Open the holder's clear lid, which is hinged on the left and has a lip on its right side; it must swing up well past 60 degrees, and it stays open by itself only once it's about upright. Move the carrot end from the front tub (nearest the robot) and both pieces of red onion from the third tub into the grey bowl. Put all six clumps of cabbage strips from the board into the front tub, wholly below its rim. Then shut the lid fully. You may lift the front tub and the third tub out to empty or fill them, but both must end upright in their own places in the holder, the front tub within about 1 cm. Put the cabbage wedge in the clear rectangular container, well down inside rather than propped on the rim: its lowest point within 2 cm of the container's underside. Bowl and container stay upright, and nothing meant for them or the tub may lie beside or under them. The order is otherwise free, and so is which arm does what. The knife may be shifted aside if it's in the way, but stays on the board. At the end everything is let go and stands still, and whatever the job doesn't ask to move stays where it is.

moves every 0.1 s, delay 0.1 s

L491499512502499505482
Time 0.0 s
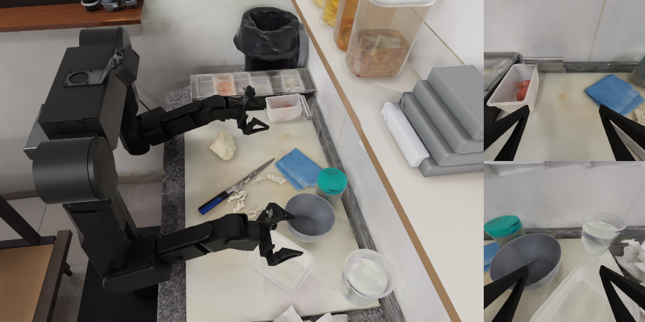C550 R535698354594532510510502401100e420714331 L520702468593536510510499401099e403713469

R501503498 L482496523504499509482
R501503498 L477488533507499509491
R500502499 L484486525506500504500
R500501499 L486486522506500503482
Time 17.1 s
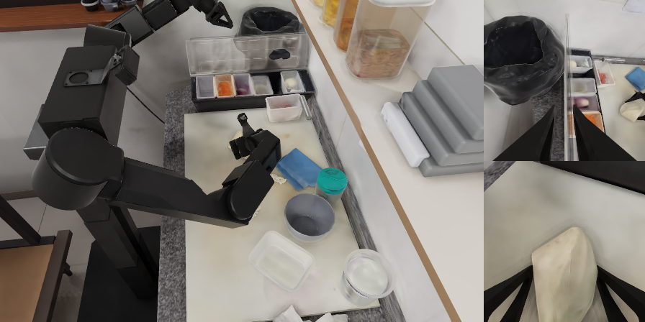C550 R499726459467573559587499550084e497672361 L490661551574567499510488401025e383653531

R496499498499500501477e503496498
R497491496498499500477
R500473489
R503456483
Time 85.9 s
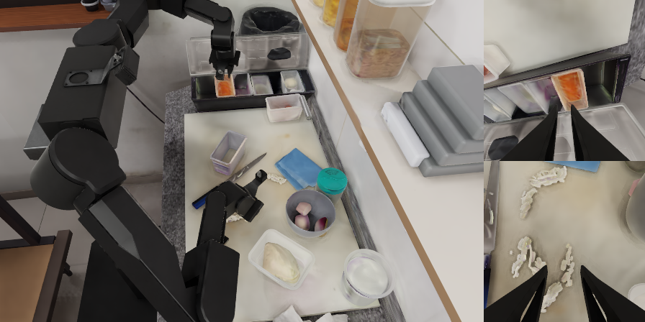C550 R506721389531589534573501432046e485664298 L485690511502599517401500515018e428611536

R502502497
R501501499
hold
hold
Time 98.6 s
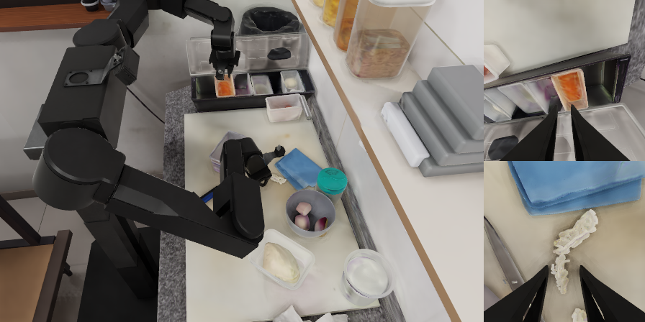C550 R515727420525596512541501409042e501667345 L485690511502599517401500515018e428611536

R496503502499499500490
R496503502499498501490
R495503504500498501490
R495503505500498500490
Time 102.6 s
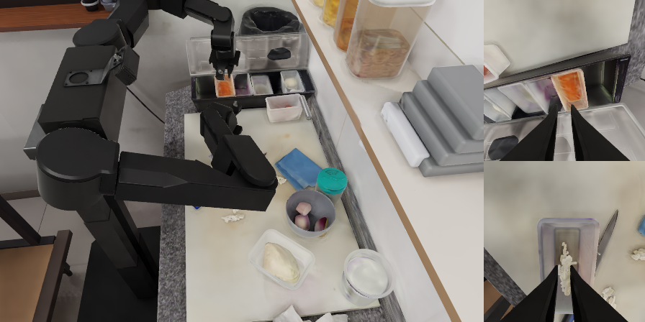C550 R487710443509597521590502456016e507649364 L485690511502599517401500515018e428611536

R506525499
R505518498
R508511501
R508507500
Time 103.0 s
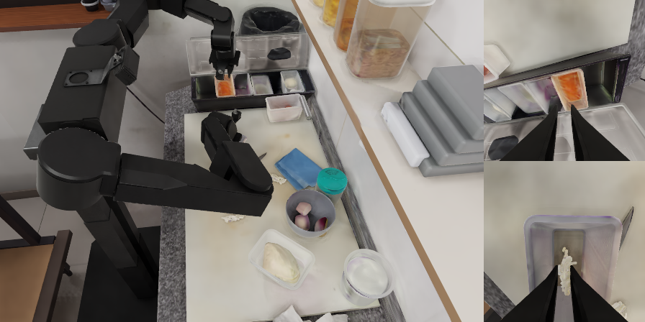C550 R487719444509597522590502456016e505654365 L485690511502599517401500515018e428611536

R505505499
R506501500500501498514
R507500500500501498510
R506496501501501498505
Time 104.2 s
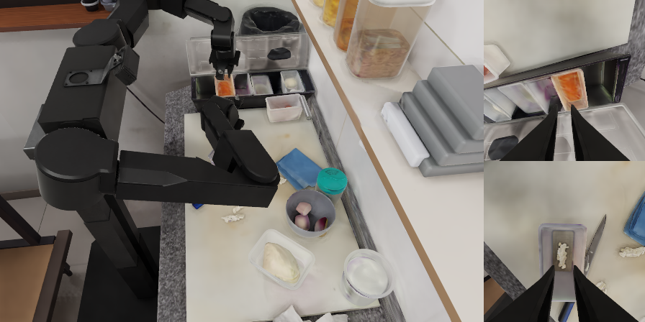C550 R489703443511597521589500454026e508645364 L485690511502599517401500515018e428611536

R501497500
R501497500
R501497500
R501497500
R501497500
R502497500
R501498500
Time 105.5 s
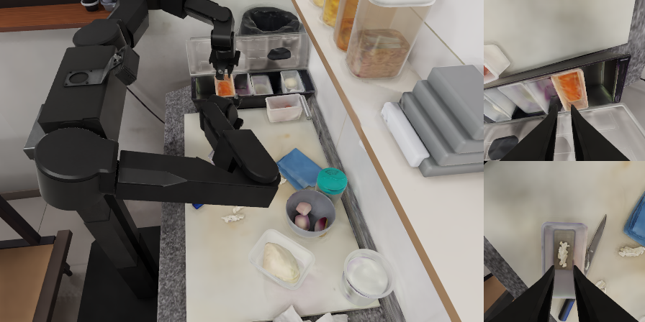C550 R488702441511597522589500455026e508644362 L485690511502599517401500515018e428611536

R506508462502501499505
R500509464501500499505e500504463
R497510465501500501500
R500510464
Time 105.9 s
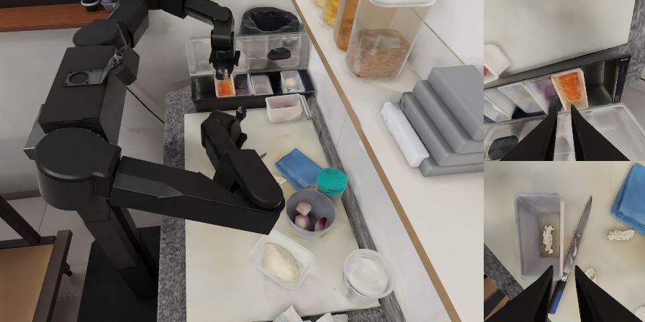C550 R491703427512596524588500453030e509644347 L485690511502599517401500515018e428611536

R502511462502501500500
R502511464
R500512463499500501505
R501511464499499500505
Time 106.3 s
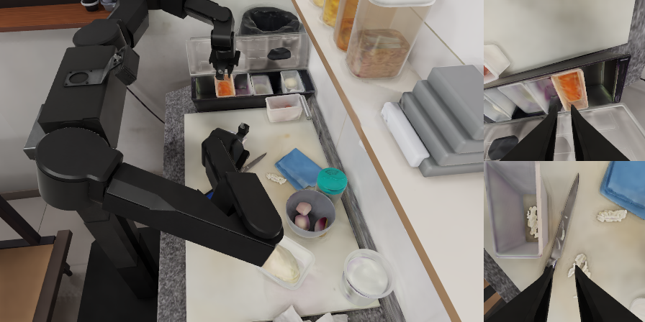C550 R493706414513596526588501453031e507645331 L485690511502599517401500515018e428611536

R503511465
R504514464
R504516466499500501500
R505516467
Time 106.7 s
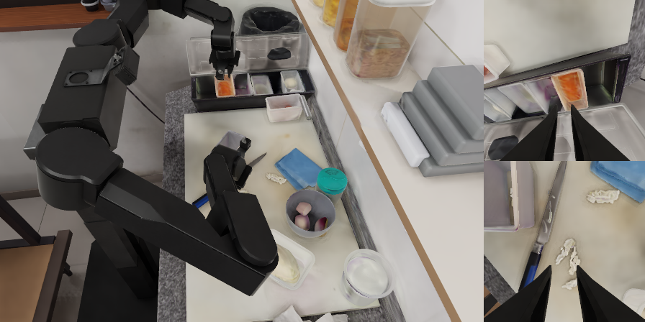C550 R495708401513596527589501454034e503644318 L485690511502599517401500515018e428611536

R503512478498501500500e489506479
R501516488e493512491
R498521494
R501520494
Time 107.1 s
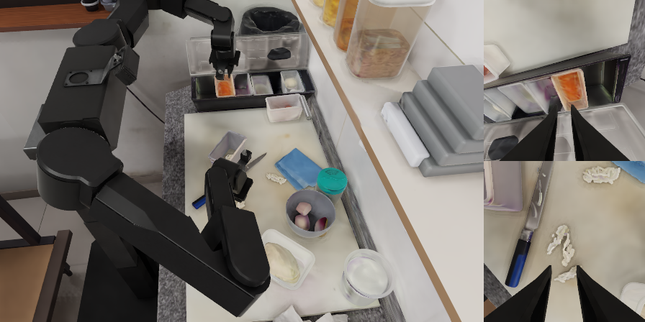C550 R495712395512596526589501455034e500645310 L485690511502599517401500515018e428611536

R503518492
R501517492
R501516493
R502515493
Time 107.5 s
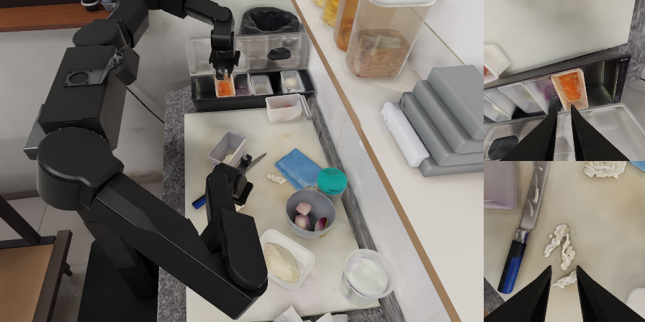C550 R495716394512596527589501455034e499647310 L485690511502599517401500515018e428611536

R501515492
R501515492
R501513493
R501510494
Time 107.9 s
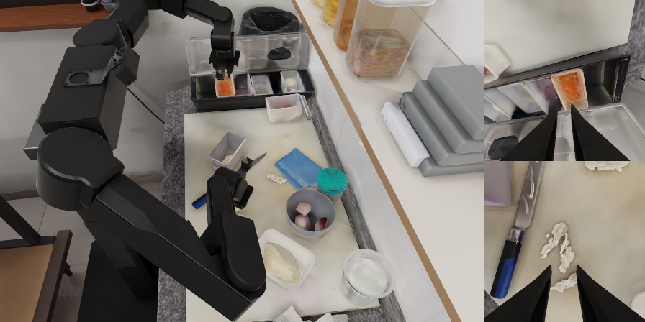C550 R495719394512596526589501455034e499649310 L485690511502599517401500515018e428611536

R501507495
R500507495
R500507495
R499506496
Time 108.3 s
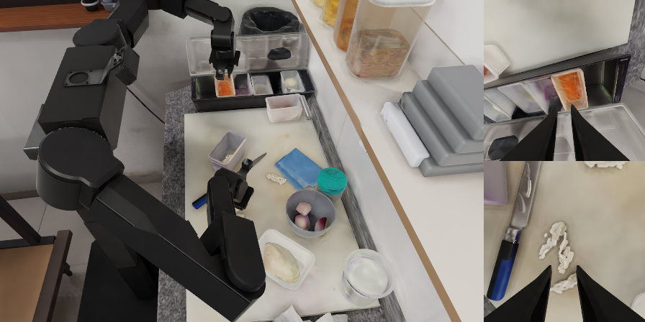C550 R496720393513596526589501454034e498649310 L485690511502599517401500515018e428611536

R500503498
hold
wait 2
R500508500499500500505
R501516500499500500505
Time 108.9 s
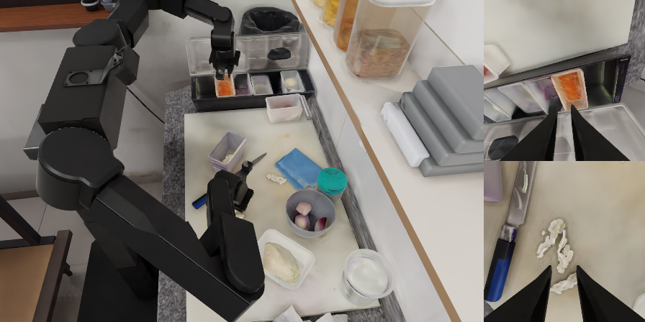C550 R496722392513596525589500454035e498650309 L485690511502599517401500515018e428611536

R500517501
R500513501
R500506504
R498505504
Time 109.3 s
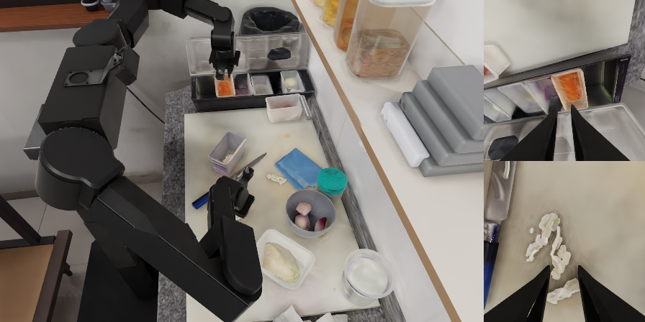C550 R496727391513596524588500453039e497652309 L485690511502599517401500515018e428611536

R498504504501499501495
R498504504500499501495
R498504503500500501490
R498504503500500501490
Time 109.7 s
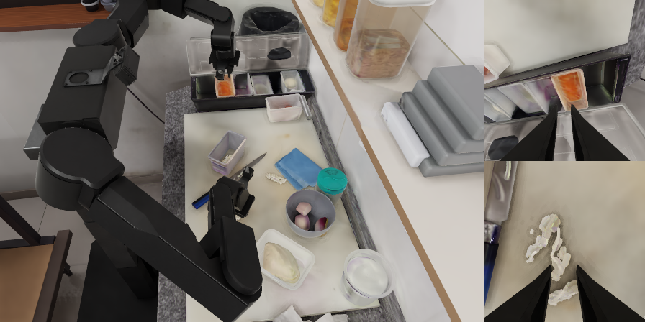C550 R497727391513596525589500454032e497652309 L485690511502599517401500515018e428611536

R497504503500500501490
R497503504500500501490
R497503502499500501490
R496501504500499501492
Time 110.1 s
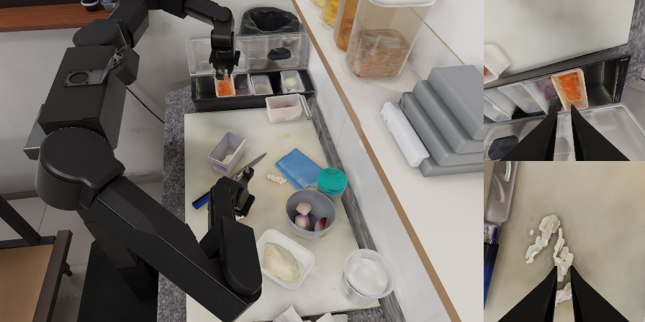C550 R497727391513596525589500453016e497652309 L485690511502599517401500515018e428611536

R497498503500499501493
R497496502500500501495
R498482502500500501495
R498469503500499500495
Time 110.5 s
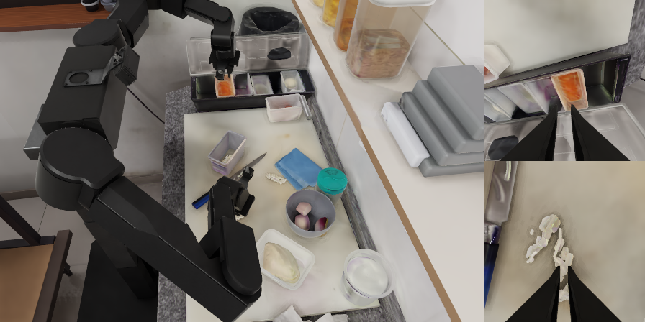C550 R496727391512596524588500453010e497651309 L485690511502599517401500515018e428611536

R499451506501498499505
R502440506
R502458506503499499500e500486492
R500482505503499499500e497499495
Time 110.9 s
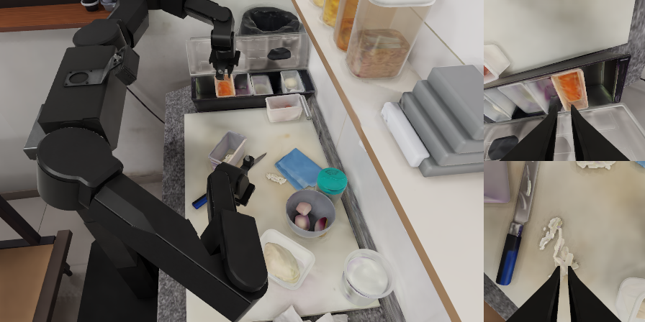C550 R496712391512597523588500453010e499645308 L485690511502599517401500515018e428611536

R496498502
R497499500
R499498500
R499498500
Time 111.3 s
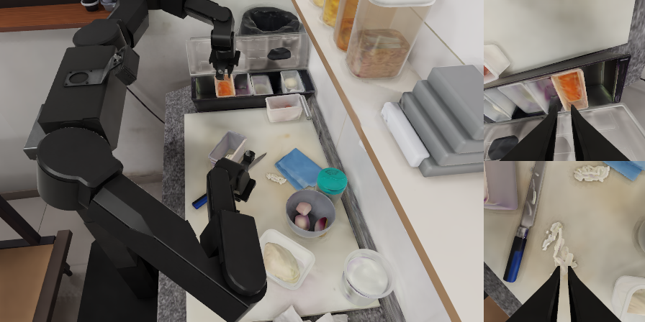C550 R497709392513596524588500453010e498644307 L485690511502599517401500515018e428611536

R499498501
R499498501
R499498501
hold
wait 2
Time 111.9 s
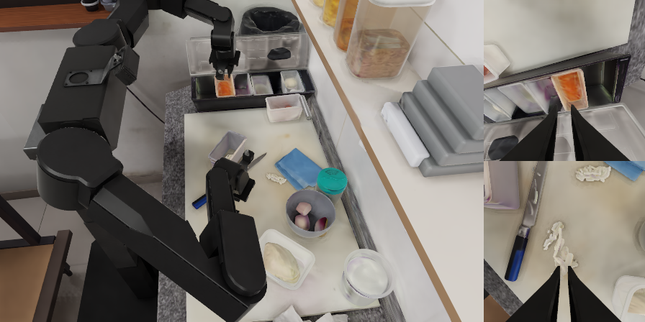C550 R496709392512596525589501454010e499645308 L485690511502599517401500515018e428611536

hold
R498498515
R496495530
R492493544
R496494533
R501495527500500499500
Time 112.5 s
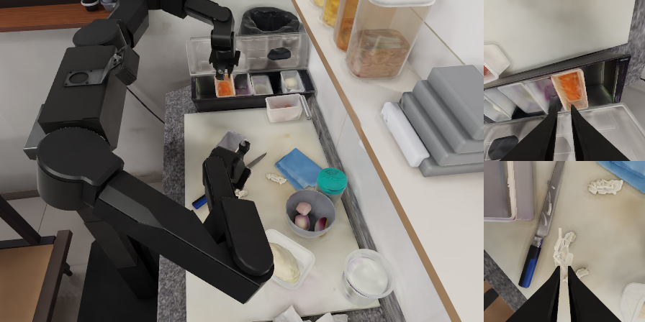C550 R492708402511596525589502455010e503647318 L485690511502599517401500515018e428611536

R502495530
R498492544500499499500
R498492533
R502494528
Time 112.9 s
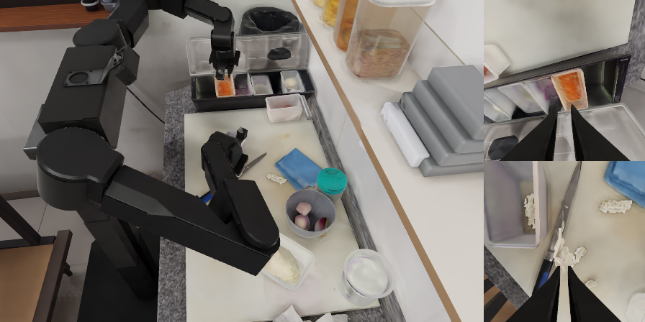C550 R491706413511597523589501455010e506648331 L485690511502599517401500515018e428611536

R502495529
R498492542500499500500
R497492533e506488536
R501494528e504486533
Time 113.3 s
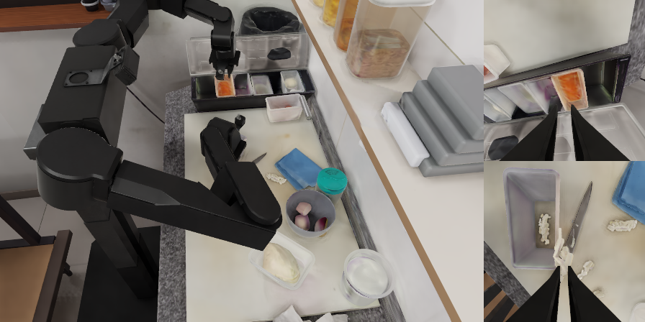C550 R489704425510597523589502455010e508648344 L485690511502599517401500515018e428611536

R503494530
R496495539498500500500
R494496530
R500509522
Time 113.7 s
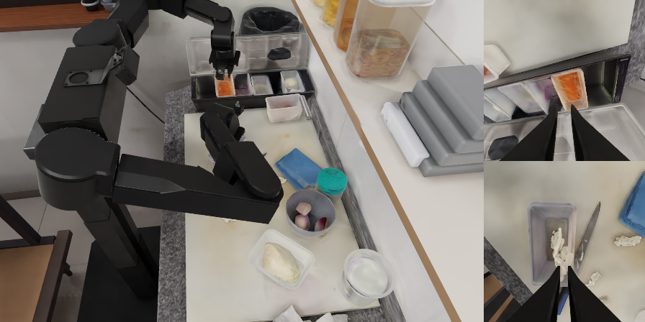C550 R488702436510597522590501456010e509645356 L485690511502599517401500515018e428611536

R502525517
R500528517
R493531511e493517515
R499532505e493518507
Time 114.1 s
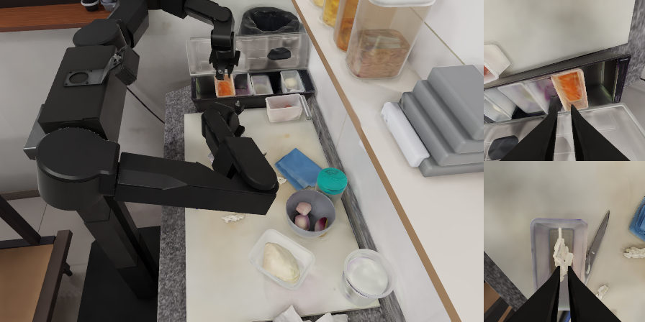C550 R489709442511597522589501454010e507649362 L485690511502599517401500515018e428611536

R501530500
R499524500
R501512501
R501506501
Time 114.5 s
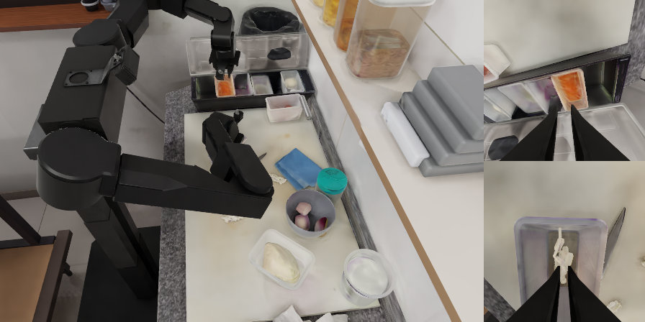C550 R488718443510597522589501454010e505654363 L485690511502599517401500515018e428611536

R500503501500501500514
R500502501500501500510
R499499501500500500506
R500495501
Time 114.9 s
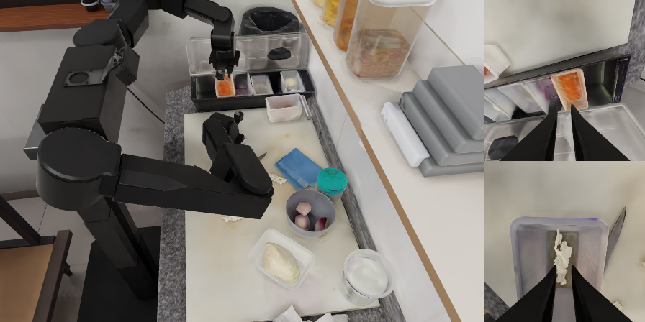C550 R489719443510597522589501454020e505654363 L485690511502599517401500515018e428611536

R500476502
R500458502
R501451506
R498457506
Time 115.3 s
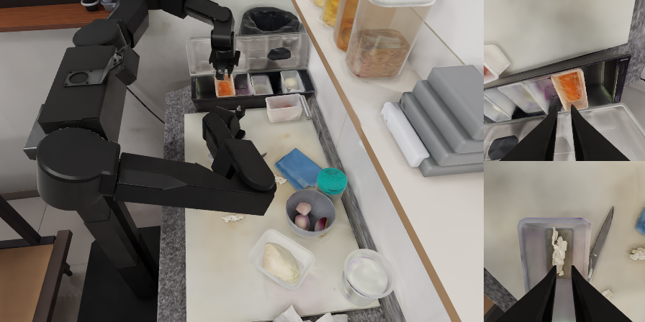C550 R490711442512597520588499452020e507650363 L485690511502599517401500515018e428611536

R494477503
R495489504
R496496502
R497496502
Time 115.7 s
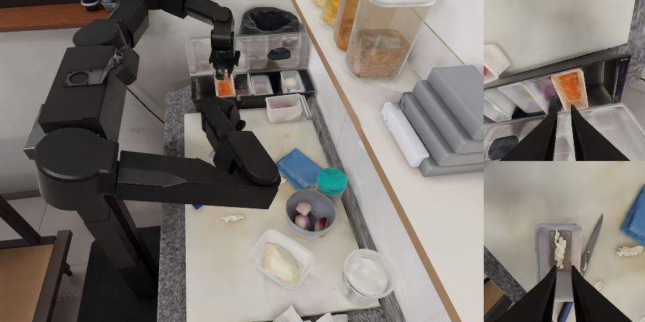C550 R490703442512597521588499453020e508644363 L485690511502599517401500515018e428611536

R497496502
R497496502
R498496503
R499497502
hold
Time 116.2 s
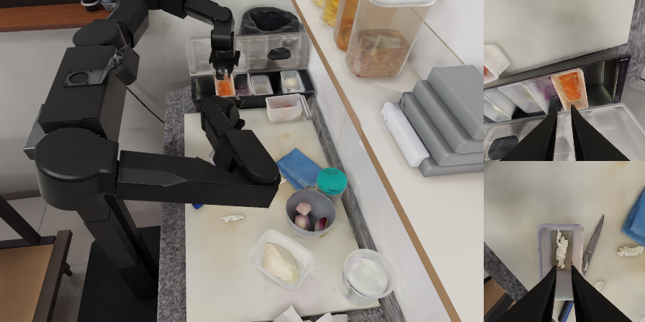C550 R489703443511597521589500454020e508644363 L485690511502599517401500515018e428611536

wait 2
R503500485500503500507
R506500471501507500507
R510500464502508500500
R511505462501509500508
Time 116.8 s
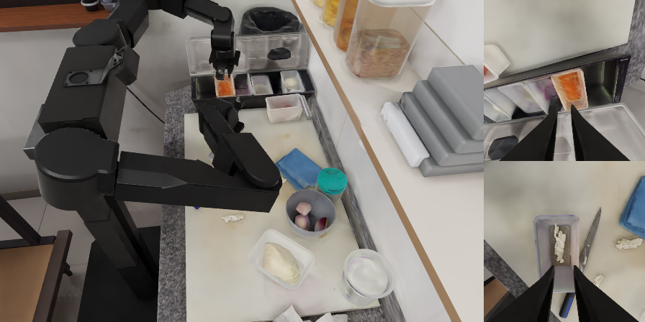C550 R490702437512597521586501449026e508644359 L485690511502599517401500515018e428611536

R508506464502509500507
R503509466501507500500
R503513464500508500508e497508469
R503515465500509500508
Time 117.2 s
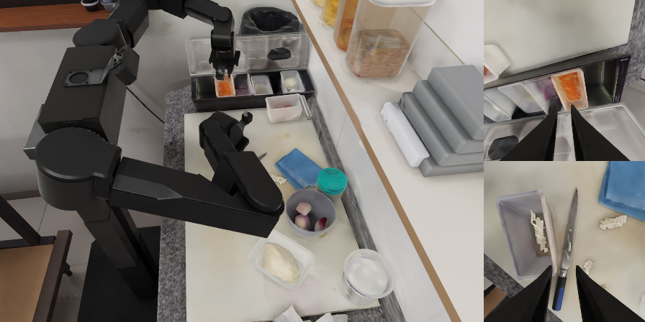C550 R494702424516596522579501439035e509646346 L485690511502599517401500515018e428611536

R501518464499508501500
R500522464499509501508
R501521466499510499507
R500521469499508500500
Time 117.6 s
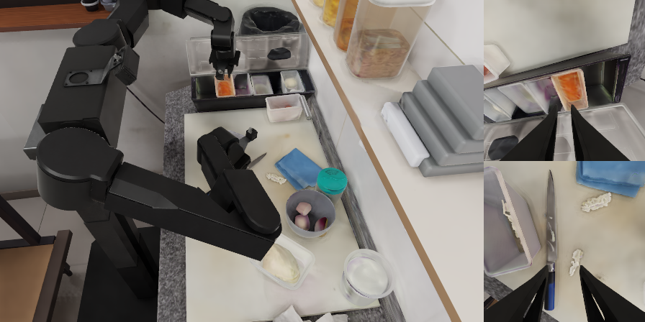C550 R495707412519596520570501429045e507649336 L485690511502599517401500515018e428611536

R498515479499505501500
R499517487499503501500
R499519493
R500522491
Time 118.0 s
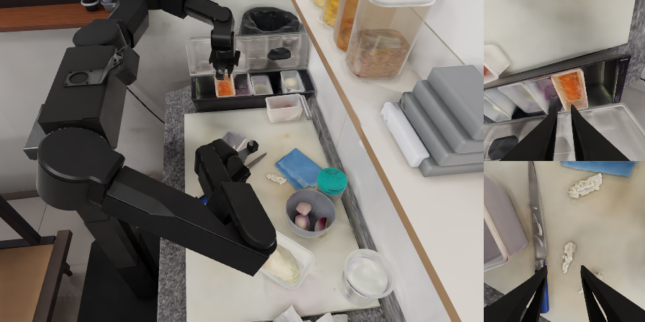C550 R495712407520596520567501425047e505653331 L485690511502599517401500515018e428611536

R502520490498503500500
R504516491499503499500
R502515492
R502515491
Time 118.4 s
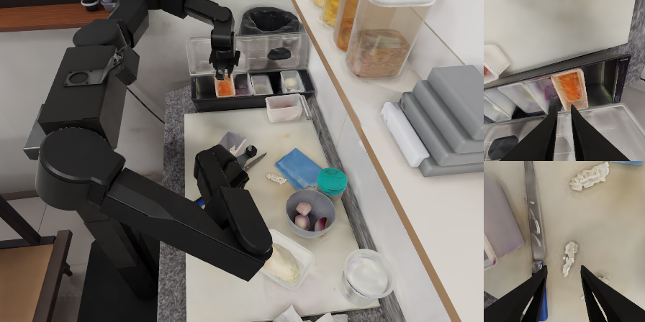C550 R494716406520596520566502425047e503656330 L485690511502599517401500515018e428611536

R503515492
R502515492
R502514491
R502510492
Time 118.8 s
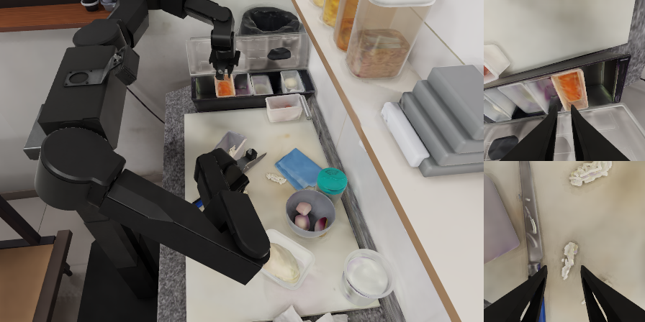C550 R494719405520596520566502425047e502658329 L485690511502599517401500515018e428611536

R502508493
R502507494e496507495
R502507494
R500508493
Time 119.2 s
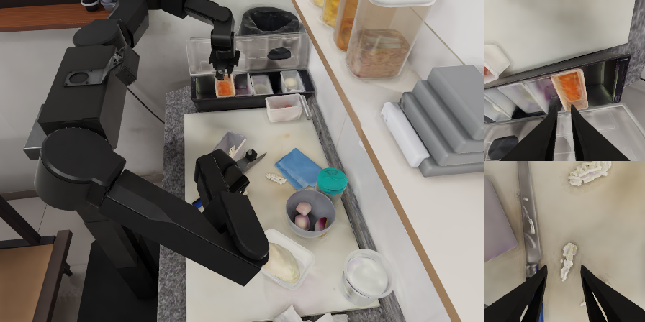C550 R494720405521596520566501425047e502659328 L485690511502599517401500515018e428611536

R502504495
R502502498
hold
hold
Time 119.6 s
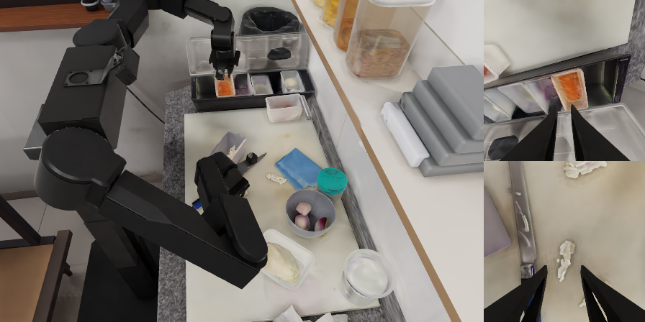C550 R495722404520596518565501424047e501660327 L485690511502599517401500515018e428611536

hold
hold
hold
R500507501
R500515502
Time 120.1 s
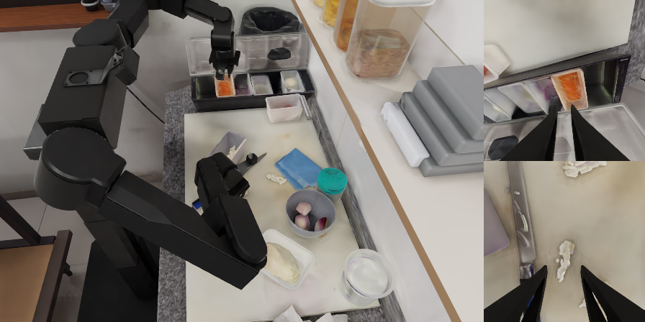C550 R495722403520596519565501424047e501661327 L485690511502599517401500515018e428611536

R499516501
R500513501
R501507502
R500505501
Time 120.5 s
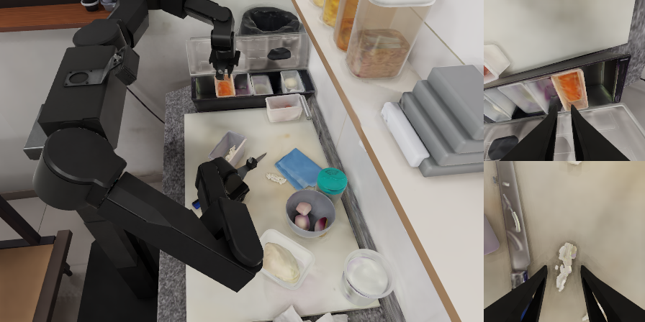C550 R495727404520596518565501424047e499664327 L485690511502599517401500515018e428611536

R500504502500500500495
R500504502500500500495
R500503502500500500490
R499503502500500500490
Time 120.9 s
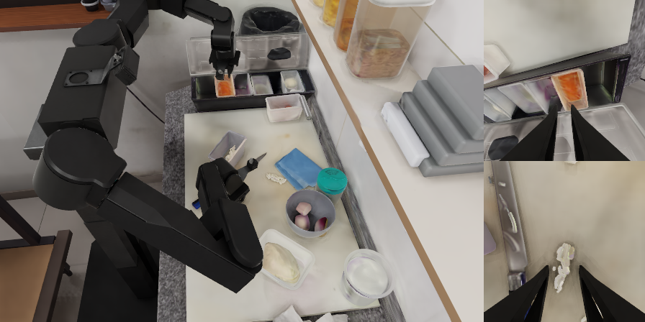C550 R495727403520596518565501424040e499664327 L485690511502599517401500515018e428611536

R498504503500500500490
R497504504500499500490
R496504505500498500490
R495503505500498501490
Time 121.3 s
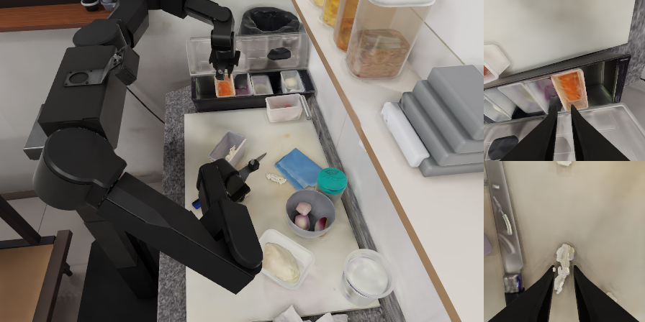C550 R496727402522596518564500423024e499664326 L485690511502599517401500515018e428611536

R494500505500498501490
R494498504500499501491
R495484505500499501492
R495470505500498501493
